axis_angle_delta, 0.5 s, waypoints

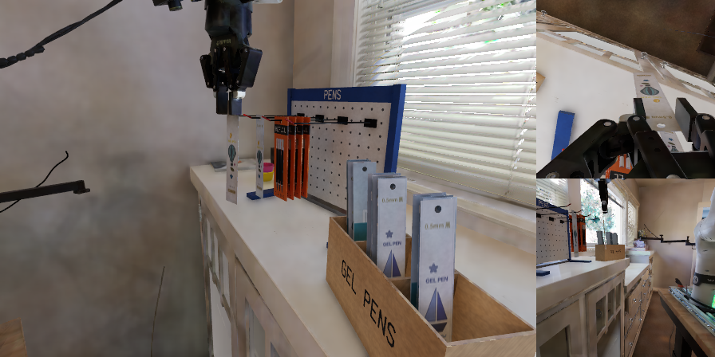R 462 -43 254, -6 -1 -100, -2 100 -1, 33. Camera 163 -463 272, 66 70 -27, 73 -68 0

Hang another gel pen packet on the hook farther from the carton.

position: 2.8 6.2 -1.8; rotation: -0.01 -0.24 -0.97 11.6; gripper: 1.9
